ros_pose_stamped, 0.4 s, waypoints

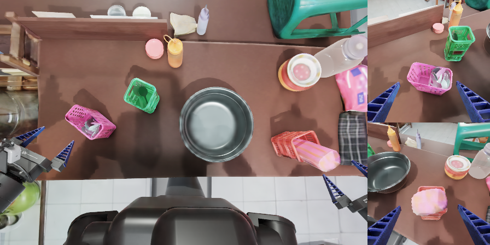R 160 -500 285, 75 36 -56, 44 -90 1, 103. L 247 406 265, 75 -33 -58, -41 -91 -1, 103. Camera 266 13 863, 6 -2 -100, 2 -100 2
right_pose: {position: {x: 0.1601, y: -0.4997, z: 0.2853}, orientation: {x: -0.859, y: -0.199, z: -0.461, w: 0.102}}
right_gripper: {position: 0.1034}
left_pose: {position: {x: 0.2465, y: 0.4060, z: 0.2651}, orientation: {x: 0.868, y: -0.187, z: 0.450, w: 0.094}}
left_gripper: {position: 0.1034}

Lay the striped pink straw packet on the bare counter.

right_pose: {position: {x: 0.1956, y: -0.4817, z: 0.2189}, orientation: {x: -0.858, y: -0.204, z: -0.459, w: 0.109}}
